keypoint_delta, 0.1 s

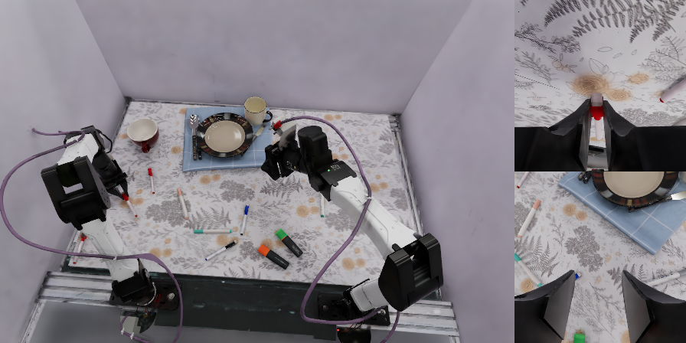R 48 723 483, -65 48 59, 71 11 70, 48. L -441 908 469, 4 100 -5, 80 0 60, 12. Camera 943, 1 85 53, 100 -1 0

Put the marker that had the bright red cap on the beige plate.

R478500507498499500506500505 L548428534521494526543501538
